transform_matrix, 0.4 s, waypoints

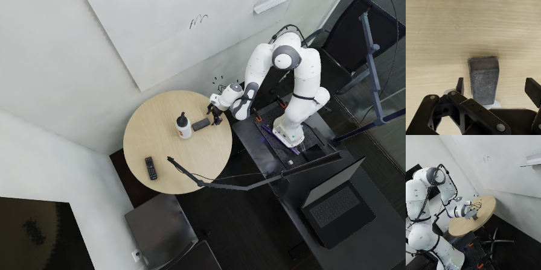R 405 -301 57, 46 -2 -89, 12 99 4, 86. Camera 715 140 1384, -15 -26 -95, -86 50 0
matrix: -0.882 0.123 0.456 0.405 0.128 0.992 -0.020 -0.301 -0.454 0.041 -0.890 0.057; gripper: 0.086

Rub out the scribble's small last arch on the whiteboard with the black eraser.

matrix: -0.863 0.078 0.498 0.429 0.070 0.997 -0.035 -0.315 -0.500 0.004 -0.866 0.050
